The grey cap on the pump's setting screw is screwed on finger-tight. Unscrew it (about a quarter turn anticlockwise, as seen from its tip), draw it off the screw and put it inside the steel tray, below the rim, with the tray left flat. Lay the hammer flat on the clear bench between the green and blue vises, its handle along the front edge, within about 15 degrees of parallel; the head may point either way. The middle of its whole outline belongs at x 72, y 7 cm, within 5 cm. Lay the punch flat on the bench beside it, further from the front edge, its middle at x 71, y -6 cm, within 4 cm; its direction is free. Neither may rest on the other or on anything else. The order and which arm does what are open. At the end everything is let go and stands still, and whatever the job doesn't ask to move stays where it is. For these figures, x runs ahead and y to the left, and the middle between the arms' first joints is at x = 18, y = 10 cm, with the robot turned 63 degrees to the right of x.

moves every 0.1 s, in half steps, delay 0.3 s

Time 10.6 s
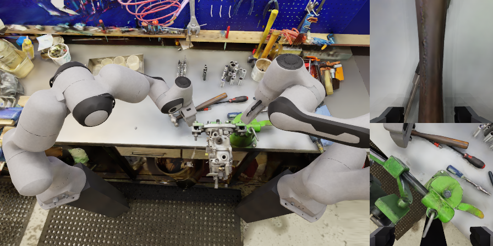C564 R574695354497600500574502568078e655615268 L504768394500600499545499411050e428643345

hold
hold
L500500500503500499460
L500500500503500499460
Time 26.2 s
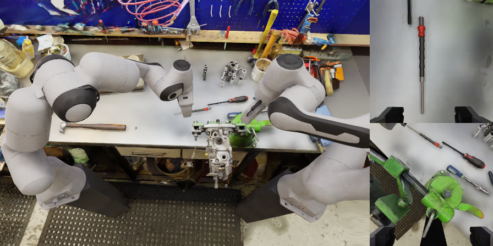C564 R574695354497600500574502568078e655615268 L507747397504600497513496401051e420633343

L499514528508498510500
L500514523506498509500
L501510517504498505500
L502506508
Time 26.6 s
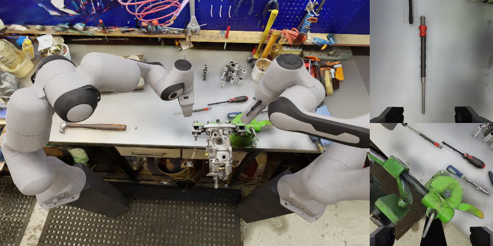C564 R574695354497600500574502568078e655615268 L507747398503600498514497401051e421634344

hold
hold
L497494498
L497496498
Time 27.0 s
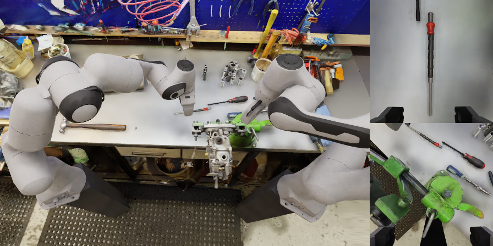C564 R574695354497600500574502568078e655615268 L507749400500600500515500401051e422636344

L497496498
L497496498
L497496498
L497496498
L497496498
L497496498
L497496498
L497496498
L497496498
L497496498
L497496498
L497498498
L497500498
L497502498
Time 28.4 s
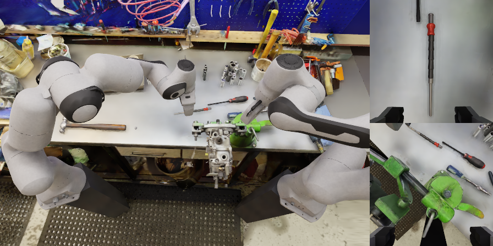C564 R574695354497600500574502568078e655615268 L507749400500600500515500401051e422636344

L497502498
hold
hold
hold
hold
